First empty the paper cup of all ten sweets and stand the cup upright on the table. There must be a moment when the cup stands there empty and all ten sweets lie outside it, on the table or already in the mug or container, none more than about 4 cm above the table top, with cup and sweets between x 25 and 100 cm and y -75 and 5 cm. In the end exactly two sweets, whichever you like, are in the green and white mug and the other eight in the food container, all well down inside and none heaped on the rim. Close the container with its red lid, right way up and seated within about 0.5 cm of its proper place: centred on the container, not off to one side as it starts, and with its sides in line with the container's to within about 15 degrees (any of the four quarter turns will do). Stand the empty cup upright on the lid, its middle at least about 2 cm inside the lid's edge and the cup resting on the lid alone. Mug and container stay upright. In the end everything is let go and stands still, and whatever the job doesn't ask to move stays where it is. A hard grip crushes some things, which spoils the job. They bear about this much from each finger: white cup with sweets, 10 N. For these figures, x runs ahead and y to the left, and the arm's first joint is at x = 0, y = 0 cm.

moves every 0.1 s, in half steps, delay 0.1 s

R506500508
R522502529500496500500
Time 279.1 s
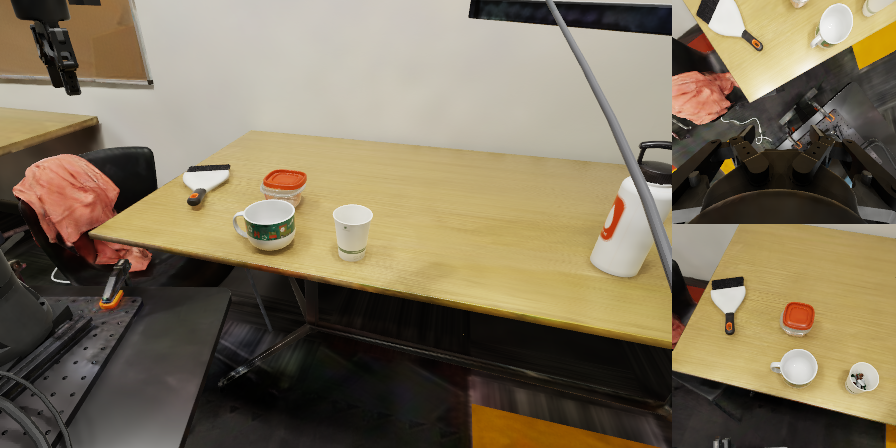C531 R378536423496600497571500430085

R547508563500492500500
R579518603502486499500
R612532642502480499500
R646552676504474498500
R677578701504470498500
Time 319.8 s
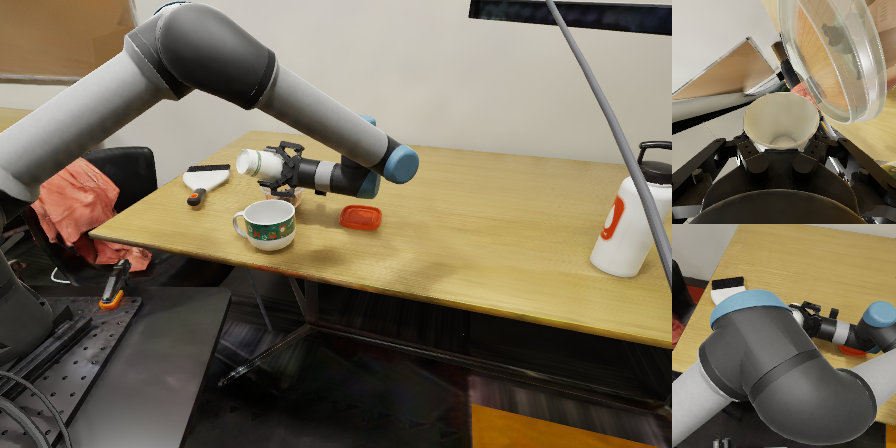C531 R450593476405497532481585451077

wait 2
R495496496508502494500
R490490494514502488500
R485482492525502480500
R481474490534500471500
R480468488540500465500
R481464485545500460500
R482462483548500459500
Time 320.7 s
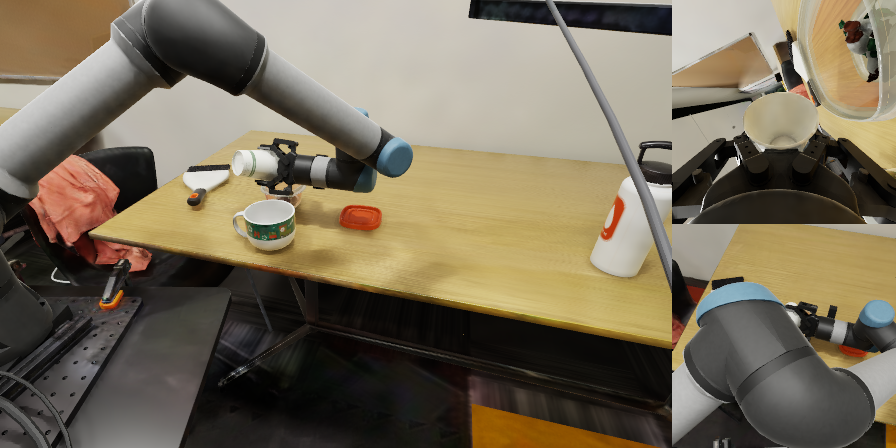C531 R447591475405503532490592462077

R482462483547500457500
R483462482549502456500
R486462482549502456500
R486462482549502456500
R488462481549502456500
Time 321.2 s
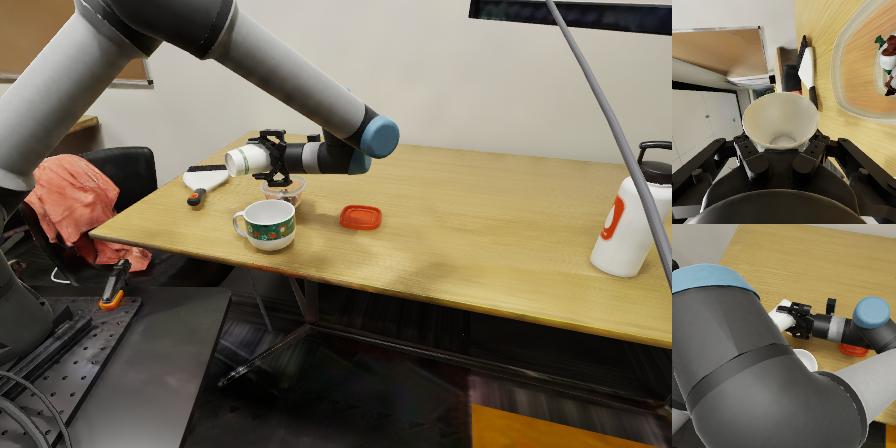C531 R444586472407515534511598486077

R488464481549500456500
R489466483549500456500
R489468483550500458500
R490470485550500458500
R491438487542502464500
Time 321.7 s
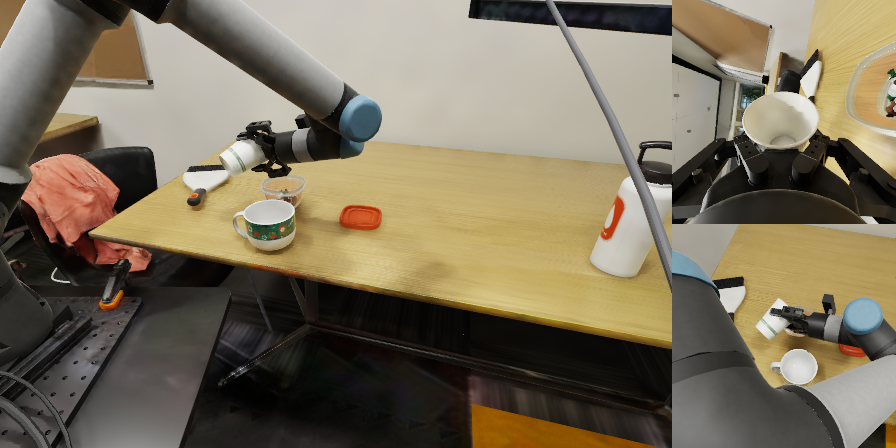C531 R442581470412526539532594510077

R493408490534502471500
R496394493521502480500
R498388496514502488500
R501414497508502494500
R502440499
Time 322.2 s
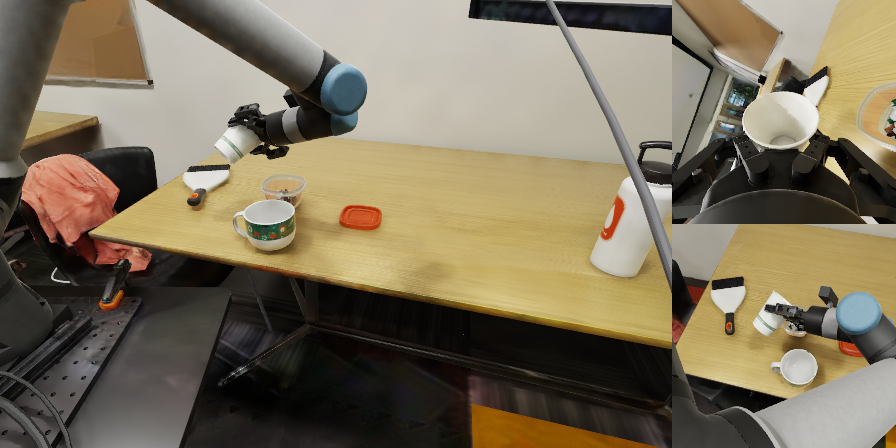C531 R441570468416531544544586524077

R502464499
R503480501
R503488501
R503492501
R503494501
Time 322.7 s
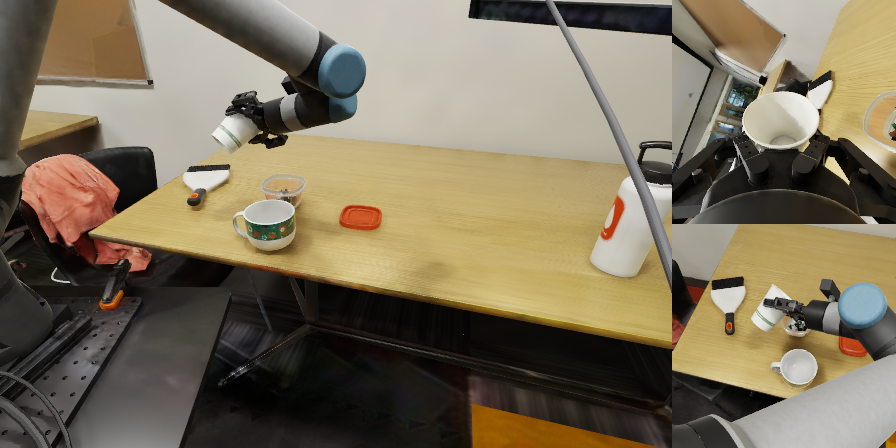C531 R440564468416531545545586525077

hold
hold
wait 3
R506508503501500497500
R529522516504500491500
R561544538511500483500
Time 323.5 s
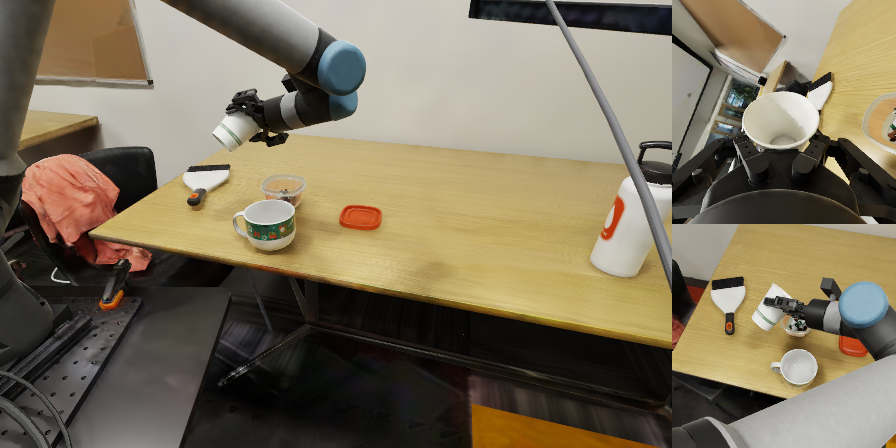C531 R441564468417531545546585526077

R601570562518502470500
R639594587526504459500
R673614608535504450500
R698630626542504442500
R658604602534502453500
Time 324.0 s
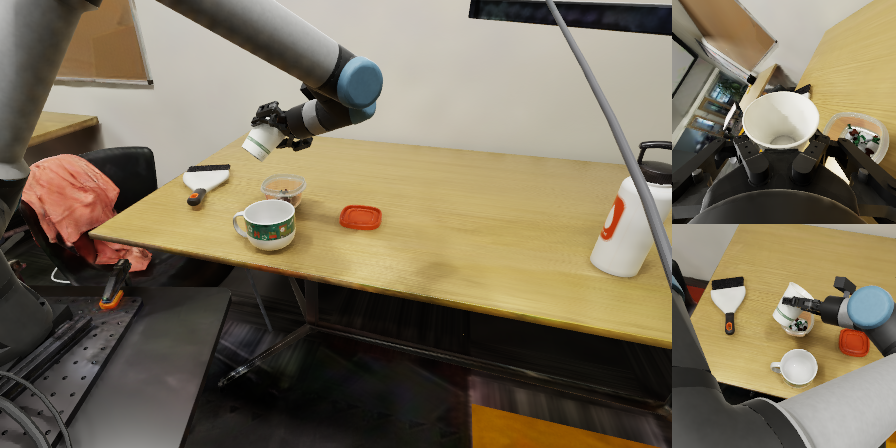C531 R457574478423539550559573533077

R666610609536502449500
R669614614539502445500
R681622624544502438500
R685624626547502434500
R676620622547500434500
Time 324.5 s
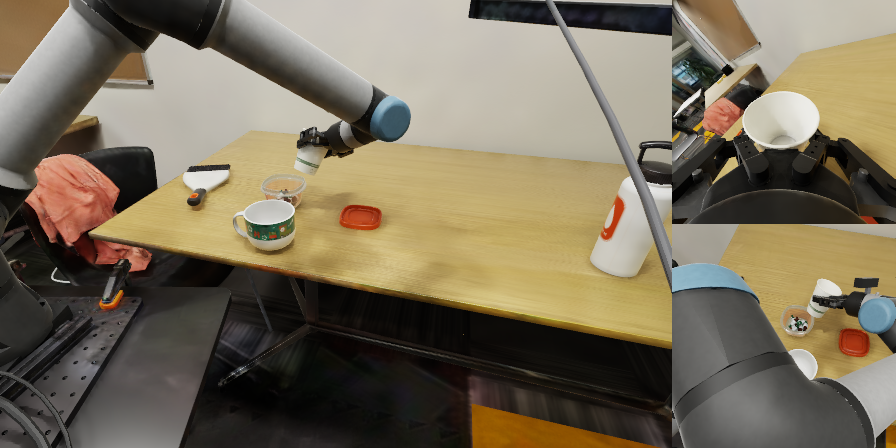C531 R484590495437548560577545545077

R656608610545500440500
R629594594542498446500
R599578576535498454500
R568558555525498466500
R541540535516500478500
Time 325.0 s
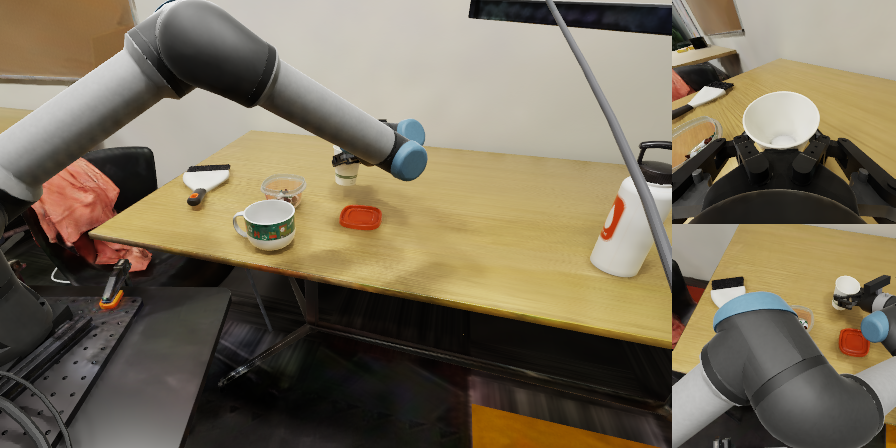C531 R507605510452551572586509551077

R520526521510500488500
R508518511504500495500
R501514506
R497510504
R497510504
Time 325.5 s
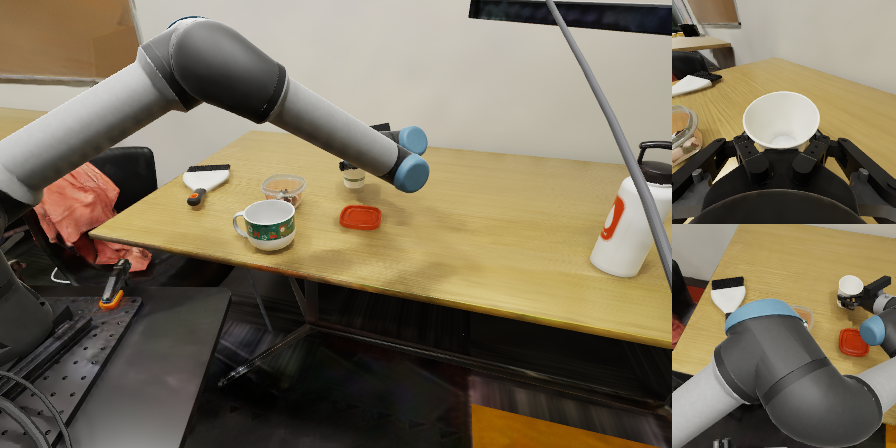C531 R511608514456550575586500551077

R496508502
R496506502
R498504501
hold
hold
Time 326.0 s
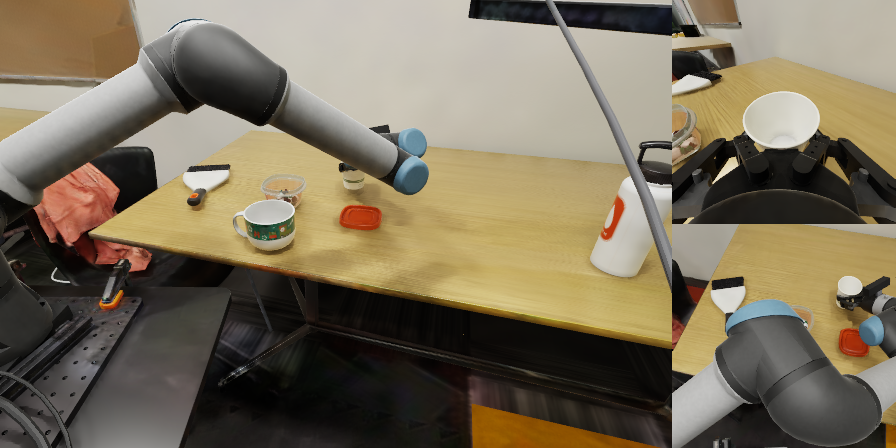C531 R511609514456550575586500551077

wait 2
R500502500
R500506500
R500510500
R500512500
R500512500
R502512499
R502510499
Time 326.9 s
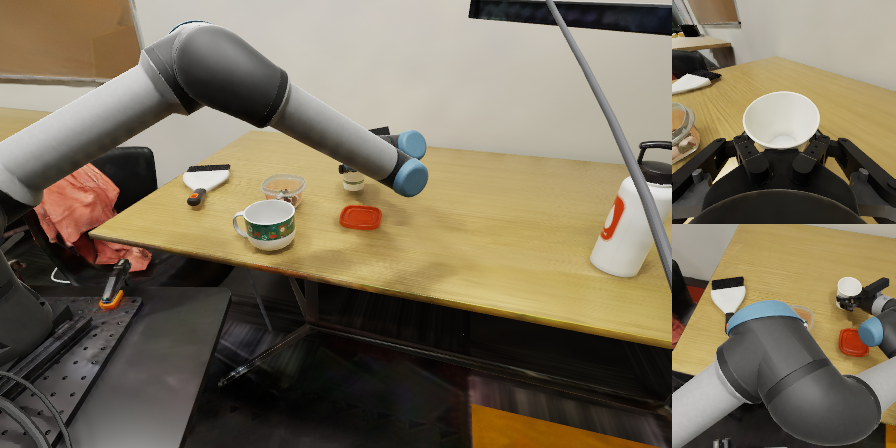C531 R511610514456550574586501551077

R502510499
R502510499499500498500
R502510499
R502510499
R500510500
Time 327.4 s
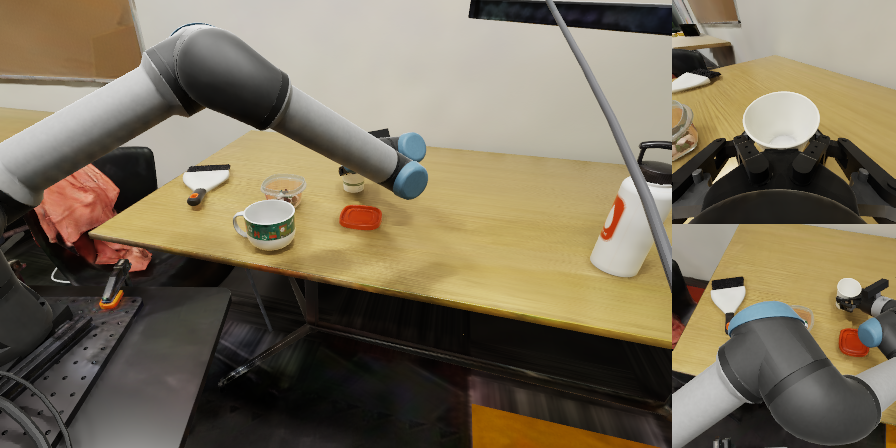C531 R511612514456550574586501551077

R499510498
R499510498
R499510498
R499510498
R499512498
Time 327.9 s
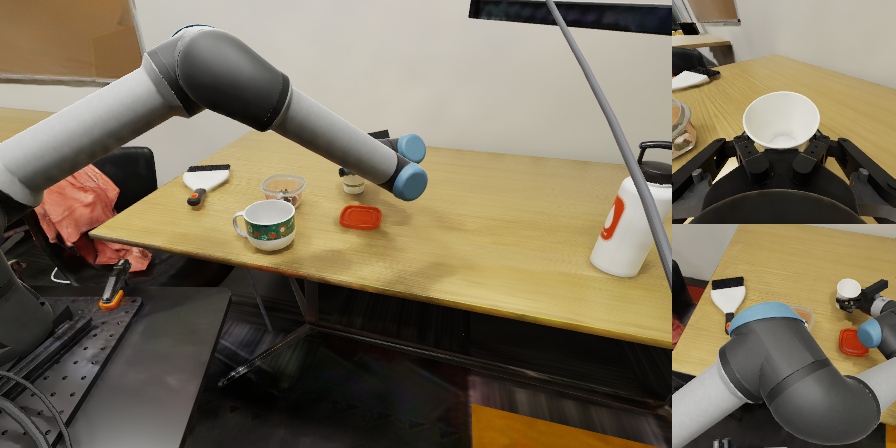C531 R511613514456550574586500551077

R499510498
R499508498
R499506498
R499504498
R500504500
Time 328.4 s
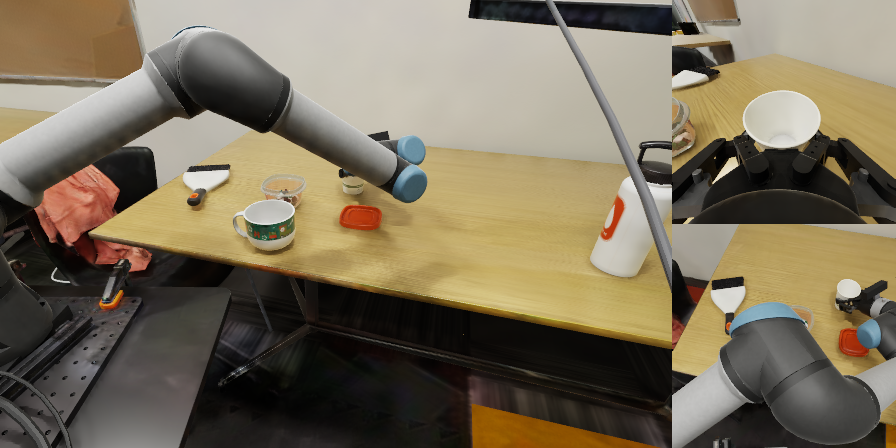C531 R511614514456550574586500551077

hold
hold
hold
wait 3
R500498500500500500508
R500498500500500500508
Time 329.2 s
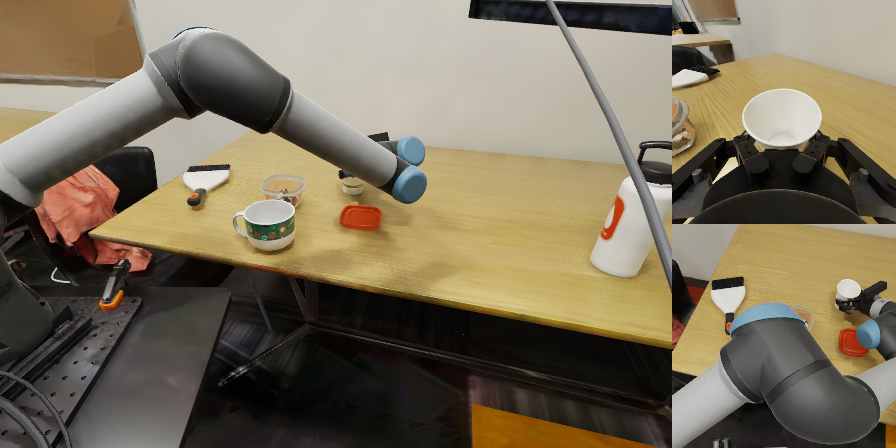C531 R511614514456550574586500551077

R502498499500500500508
R502498499500500500508
R511480483
R522464464
R531438438495502498500
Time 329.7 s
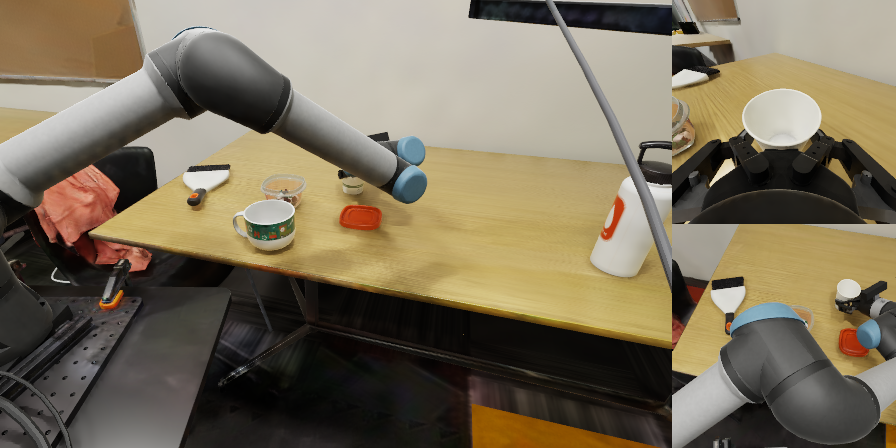C531 R511614513456550574586500551085

R537418417488506495500
R525416414476512493500
R509422418465518489500
R495430426455522488500
R485436433450526486500
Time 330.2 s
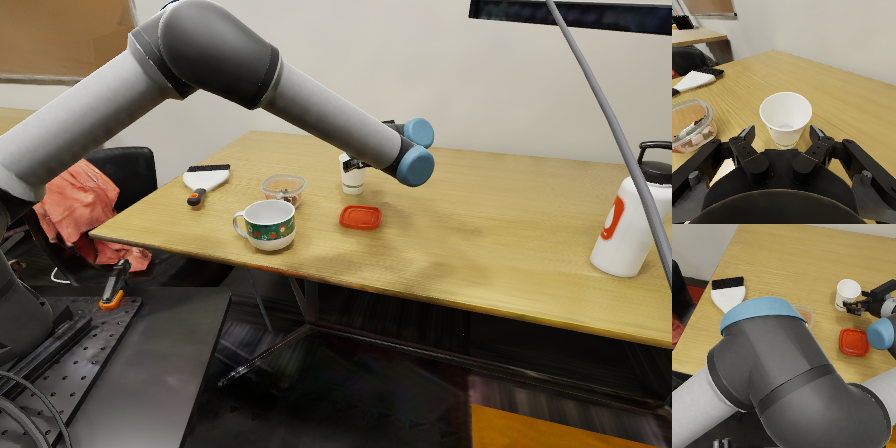C531 R515604503460558571588503548085

R480440436447526485500
R477442440446528483500
R475442441446528483500
R475442441446528483500
R473442440446528483500
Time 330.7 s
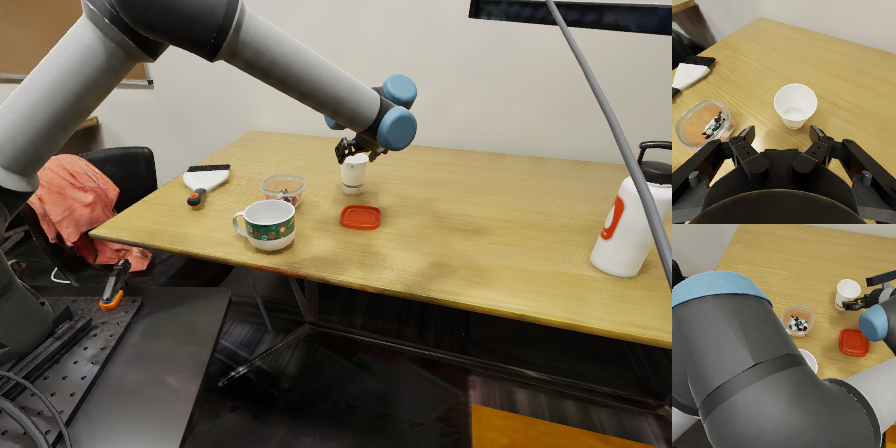C531 R512596494473578557594508534085

R473442440446528483500
R473442440446528483500
R473442440444528484500
R472442438444528484500
R472442438445528486500
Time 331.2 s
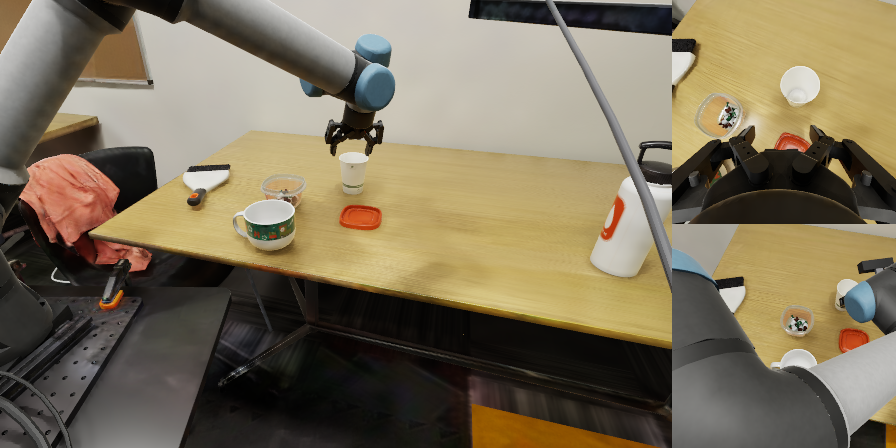C531 R508589485487593535598507518085

R471444441447526485500
R472446443450526486500
R476450450455522488500
R479454457462520488500
R486464469473514492500
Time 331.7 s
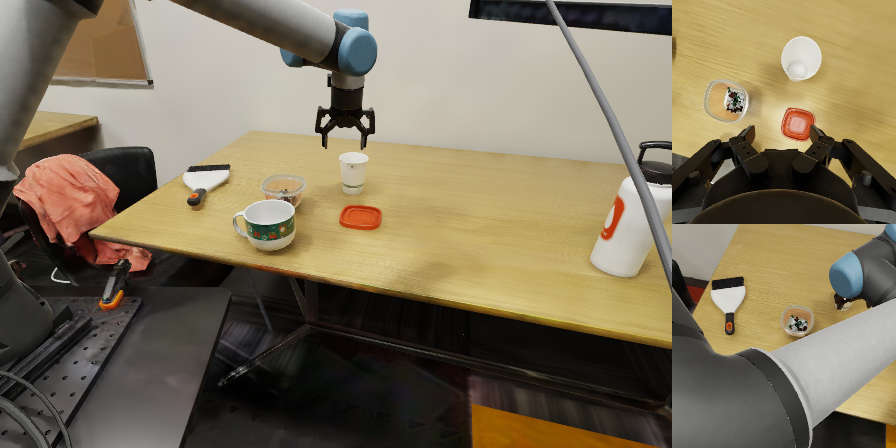C531 R504582477496599509600503503085

R491474480483508493500
R494482489491504496500
R497486495
R499490498
R500490500
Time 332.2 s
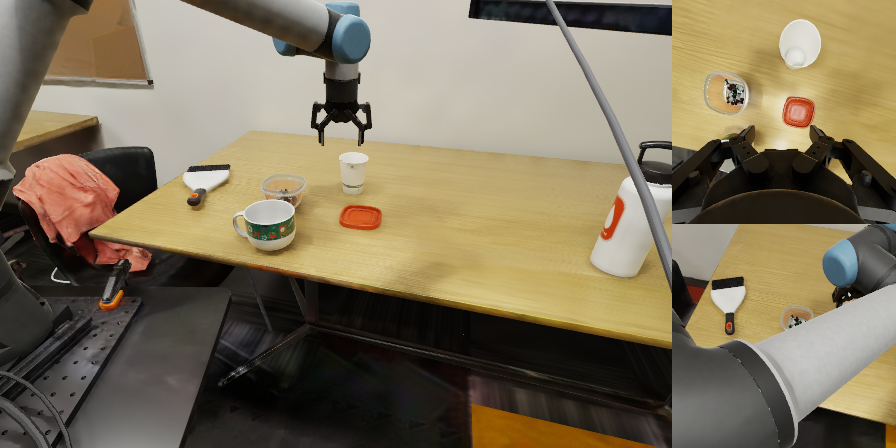C531 R502579473499600500600501498085

R500492500
R500494500
hold
hold
hold
